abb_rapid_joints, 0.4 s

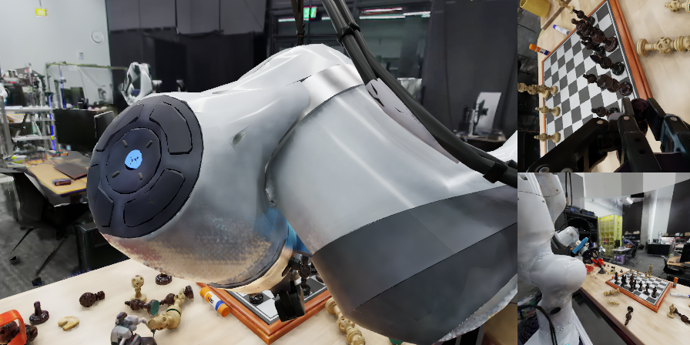R joints 27 -15 29 -145 -40 99 13, 320 165 178, 35 -73 -58, -71 21 -68, 16. Camera 58 465 412, 72 -65 -24, -67 -74 3
MoveAbsJ [27.2,-14.8,28.8,-144.8,-39.7,99.3,13.1], vmax, fine, tool0;
g_MoveTo 15.6;

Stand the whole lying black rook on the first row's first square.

MoveAbsJ [25.2,-5.7,28.5,-138.2,-46.5,90.6,-6.3], vmax, fine, tool0;
g_MoveTo 0.3;
